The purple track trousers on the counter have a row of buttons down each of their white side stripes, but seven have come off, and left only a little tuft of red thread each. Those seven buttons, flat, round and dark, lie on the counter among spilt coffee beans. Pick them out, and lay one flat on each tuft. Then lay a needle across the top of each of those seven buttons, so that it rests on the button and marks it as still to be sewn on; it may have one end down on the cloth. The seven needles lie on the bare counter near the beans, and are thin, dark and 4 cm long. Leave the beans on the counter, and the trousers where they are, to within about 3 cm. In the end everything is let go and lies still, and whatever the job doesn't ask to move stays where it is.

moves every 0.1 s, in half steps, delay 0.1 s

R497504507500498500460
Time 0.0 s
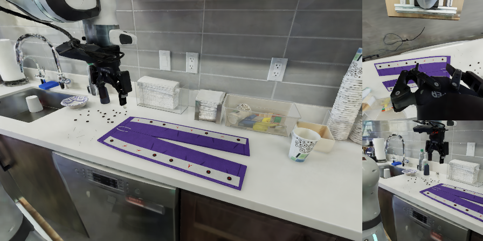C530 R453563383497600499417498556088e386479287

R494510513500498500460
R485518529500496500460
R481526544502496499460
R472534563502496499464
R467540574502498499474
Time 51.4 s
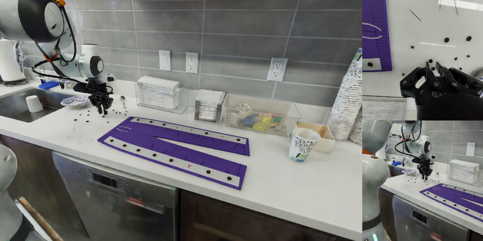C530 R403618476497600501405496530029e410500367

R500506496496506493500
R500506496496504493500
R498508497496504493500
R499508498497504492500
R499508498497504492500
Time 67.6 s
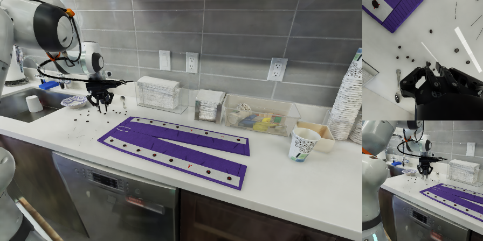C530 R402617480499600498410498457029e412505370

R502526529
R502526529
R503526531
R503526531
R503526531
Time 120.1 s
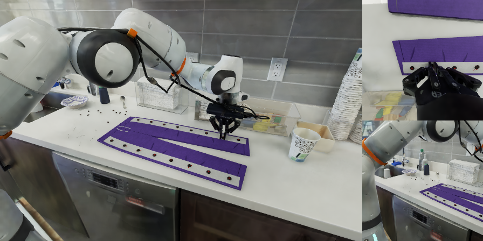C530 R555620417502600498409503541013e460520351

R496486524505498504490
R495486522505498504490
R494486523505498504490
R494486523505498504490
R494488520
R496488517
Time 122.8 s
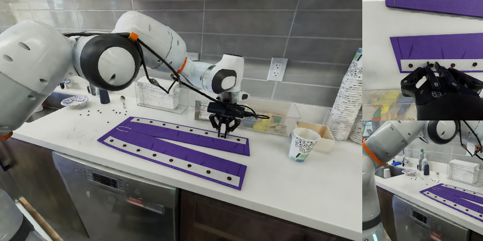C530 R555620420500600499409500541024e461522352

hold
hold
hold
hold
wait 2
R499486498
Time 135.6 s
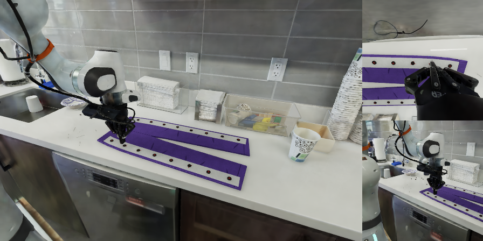C530 R448614403500600498410501543001e407475321

R498500516
R497500514
R498500511
R497500509
R498500508
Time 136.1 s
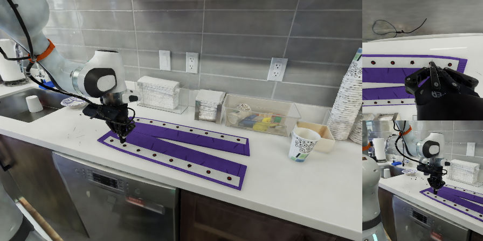C530 R448614404500600500410500544001e407476321

R497498507
R497498507
R498500504
hold
hold
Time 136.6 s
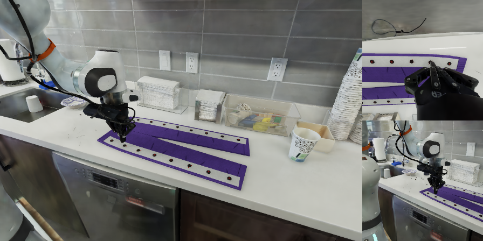C530 R448614405500600500410500544001e407476322

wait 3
R499504498
R500510500
R500514500
R500518500
R501520502
R502518503
R502516503
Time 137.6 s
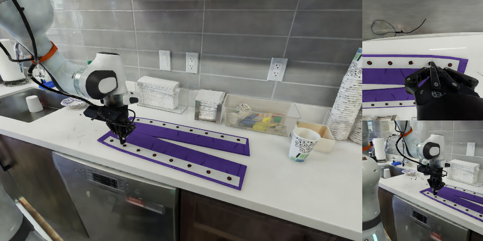C530 R447617405499600499410499544001e408476323

R503510501
R503506501
R503504501
R503502501
hold
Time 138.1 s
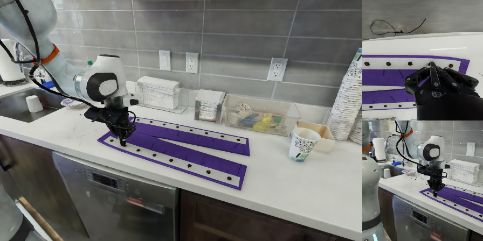C530 R447618405499600500410499544001e409476325

hold
hold
hold
hold
hold
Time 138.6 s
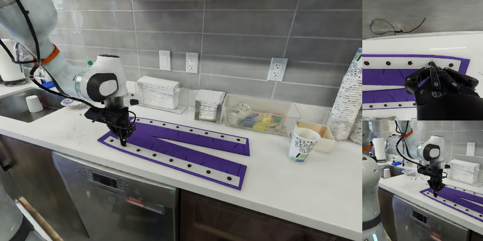C530 R448618405499600500410499544001e409476325

R501500497499498498514
R501500497499498498508
R501500497499500498507
hold
hold
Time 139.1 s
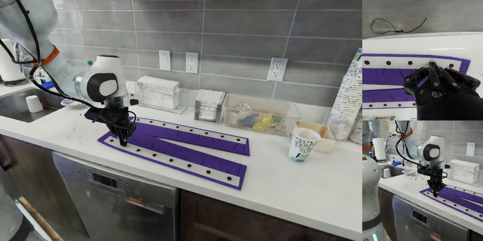C530 R448618405500600500410500543008e409476325

hold
hold
hold
hold
hold
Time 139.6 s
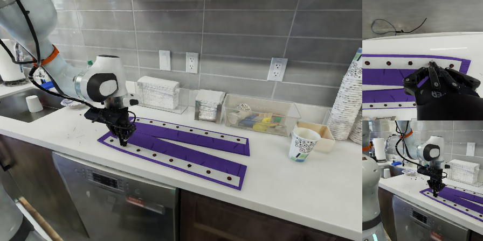C530 R448618405500600499410500544008e409476324

hold
R500486500
R500476500
R494462502500492500515
R488448500500484500515
R471446500498476501513
R458448498498470501500
R441456500497468502500
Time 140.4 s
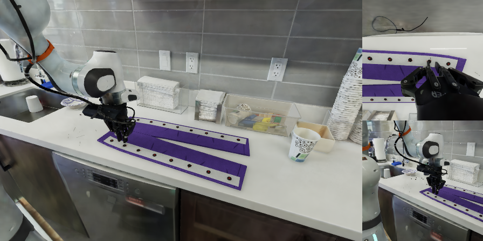C530 R446613407501600501407501538024e406476321

R428466499498466504500
R416476499498466504500
R409482499498466504500
R406486499497466507500
R404488498497466507500
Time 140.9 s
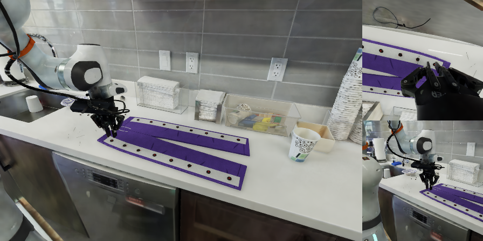C530 R431610409503600501402503518024e401475317

R406488499497466507500
R406488499499466506500
R406492499499466506500
R405494500497466507500
R410500501497466507500
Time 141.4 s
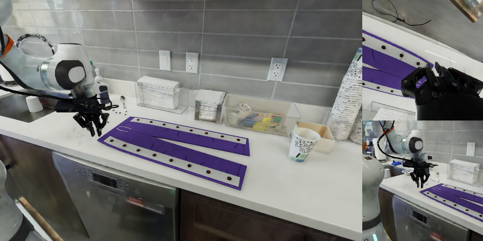C530 R416610411502600501400502501024e399475316

R413504501499466506500
R423514502498468504500
R430520502499468506500
R442526506499466506500
R453530509499466506500
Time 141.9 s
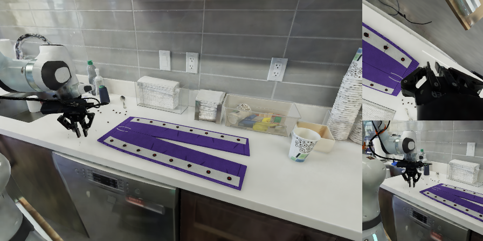C530 R403612411503600500402503483024e397475317

R467530507499470506500
R475528506499472506500
R485524507498478504500
R490522507499484503500
R494518506499490503500
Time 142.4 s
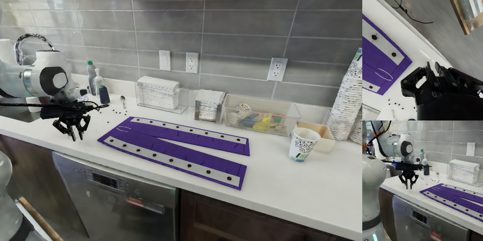C530 R399616411501600500404501471024e398475321

R494516506499492503500
R496514505499492503500
R496514505499492503500
R496514505499494503500
R498514504499494503500
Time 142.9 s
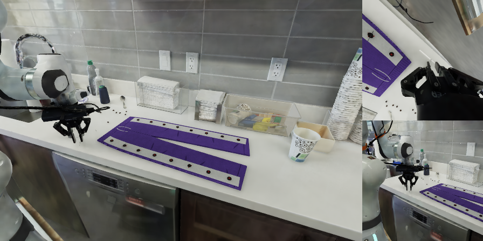C530 R398619412501600500405501470024e399476323

R498514504499494503500
R499512506501494502500
R500512504
R500512504
R499510503
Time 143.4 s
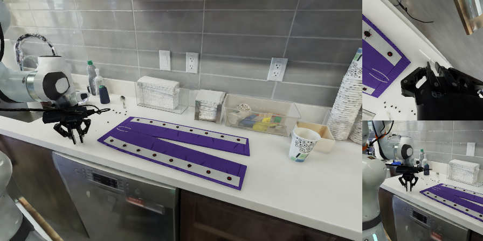C530 R398620412501600500405501469024e400476325

R499510503
R501510502
R501510502
R501508502
R502506503
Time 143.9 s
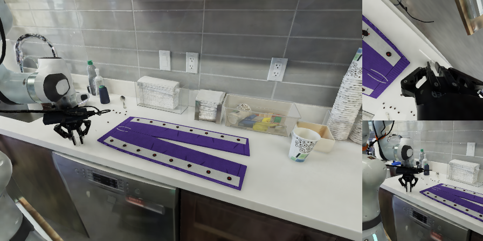C530 R398621412501600501405501468024e400476326

R502504503
R502504503
R502504503
R502504503
R502504503
R502504503
R502504503
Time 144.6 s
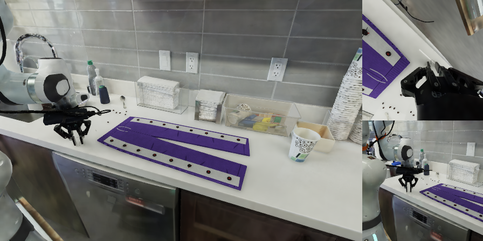C530 R398621412501600501405501467024e400476326

R501504502
hold
R500500500
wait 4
R500502500
R499504498
R499504498
R499504498
R499504498
R499504498500500500476
